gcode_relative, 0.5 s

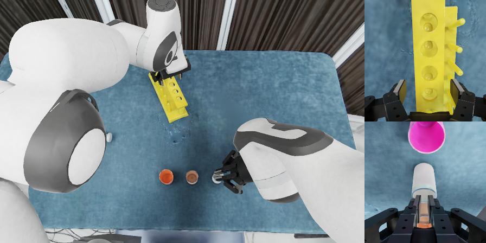R 290 -106 75, -5 57 -82, -100 -8 0, 11. L 617 88 96, 0 0 -100, -48 88 0, 60. Camera 137 -12 849, 39 5 -92, 9 -100 -2

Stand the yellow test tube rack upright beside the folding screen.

T1 G91 G1 X-0.1 Y-0.5 Z11.3 A0.0 B0.0 C0.0 S11.1
T2 G91 G1 X0.0 Y0.0 Z0.0 A0.0 B0.0 C0.0 S19.9
